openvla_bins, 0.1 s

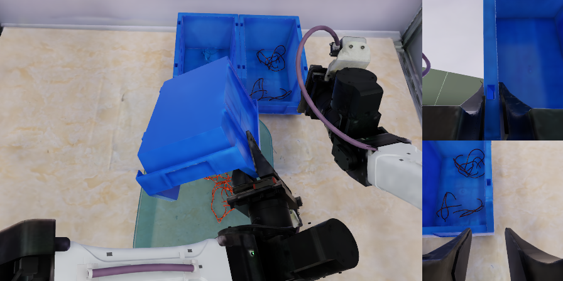R 216 -104 730, 0 -64 77, 100 6 5, 41. L 54 6 523, -13 -84 53, -89 33 32, 10. Camera 725, 3 -49 -87

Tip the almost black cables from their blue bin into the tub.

128 128 128 128 128 128 117 128 128 128 127 128 128 0
